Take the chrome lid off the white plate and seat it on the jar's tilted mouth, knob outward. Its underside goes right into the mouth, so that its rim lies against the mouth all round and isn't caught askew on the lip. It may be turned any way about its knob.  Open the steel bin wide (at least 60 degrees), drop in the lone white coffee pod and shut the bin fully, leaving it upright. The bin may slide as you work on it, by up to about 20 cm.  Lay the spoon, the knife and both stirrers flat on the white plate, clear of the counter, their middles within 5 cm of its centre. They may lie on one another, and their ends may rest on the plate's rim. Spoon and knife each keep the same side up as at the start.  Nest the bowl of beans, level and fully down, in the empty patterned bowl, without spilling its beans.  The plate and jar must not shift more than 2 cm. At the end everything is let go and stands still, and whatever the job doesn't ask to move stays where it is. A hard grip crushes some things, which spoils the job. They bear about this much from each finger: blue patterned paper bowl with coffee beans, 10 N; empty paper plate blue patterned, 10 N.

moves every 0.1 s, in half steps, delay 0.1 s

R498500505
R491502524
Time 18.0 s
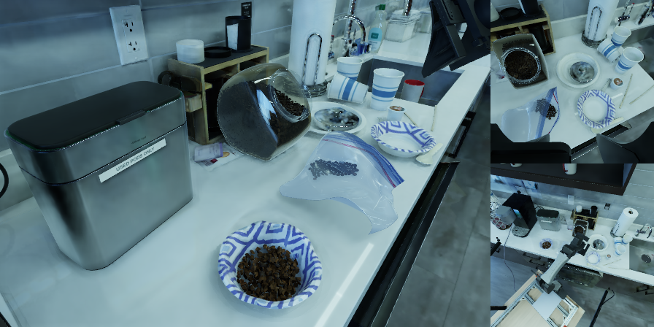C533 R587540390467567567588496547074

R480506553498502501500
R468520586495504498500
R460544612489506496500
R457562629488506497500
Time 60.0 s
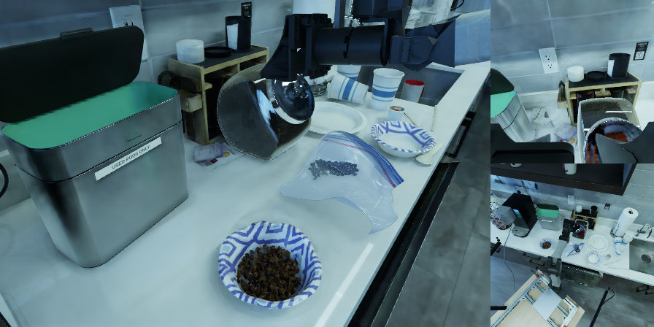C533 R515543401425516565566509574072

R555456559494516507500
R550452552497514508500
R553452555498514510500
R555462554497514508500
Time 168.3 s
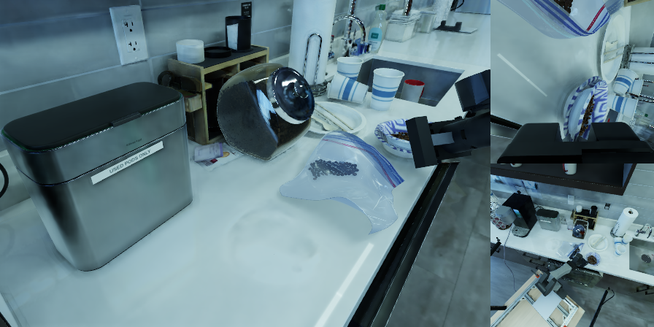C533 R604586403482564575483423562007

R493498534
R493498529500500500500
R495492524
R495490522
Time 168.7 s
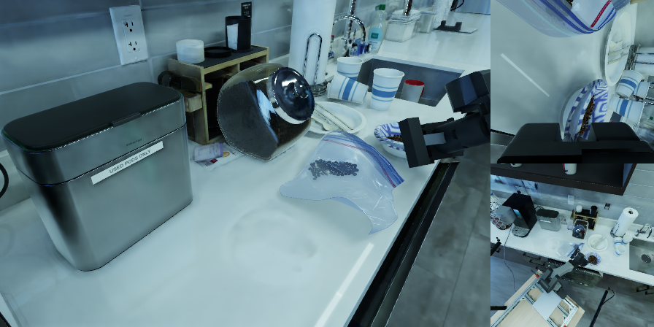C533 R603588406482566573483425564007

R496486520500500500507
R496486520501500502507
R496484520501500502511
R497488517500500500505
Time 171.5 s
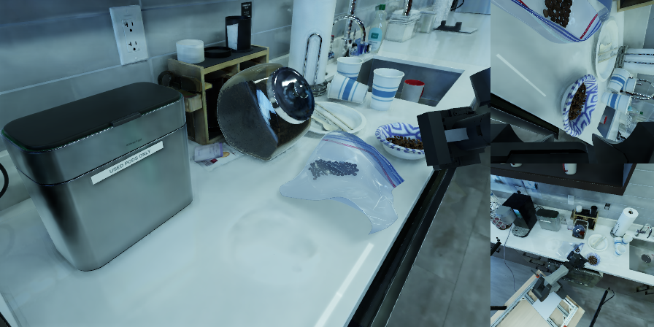C533 R605580397481562576484422560061

hold
hold
hold
hold
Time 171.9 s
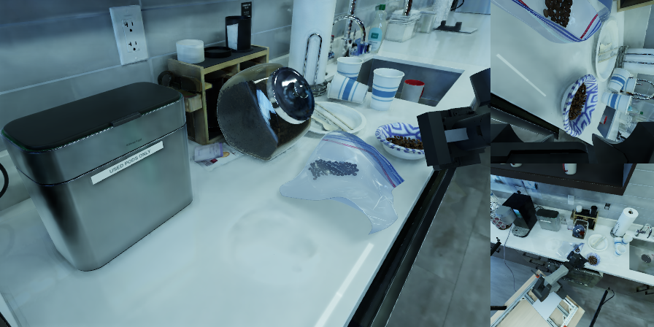C533 R605580397482562576484422560061

hold
hold
hold
hold
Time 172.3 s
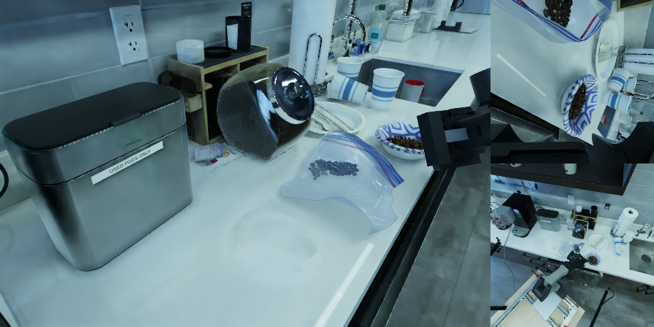C533 R605580397482562576484422560061

hold
hold
hold
hold
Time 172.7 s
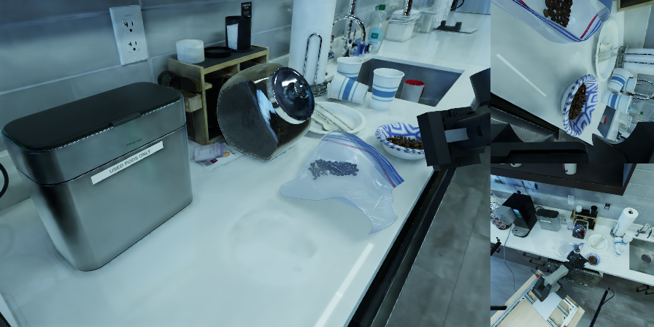C533 R605580397482562576484422560061

done
